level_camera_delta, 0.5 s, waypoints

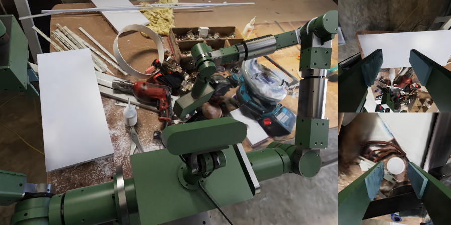R 179 719 418, 0 100 0, 80 0 60, 41. L -294 468 329, 0 100 1, -29 -1 96, 47. Base. Head 0 48. Camera 735, 12 85 51, 99 -14 0

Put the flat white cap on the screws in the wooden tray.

R499500499500500500459 L500500500500500500499 B500500500 E500500
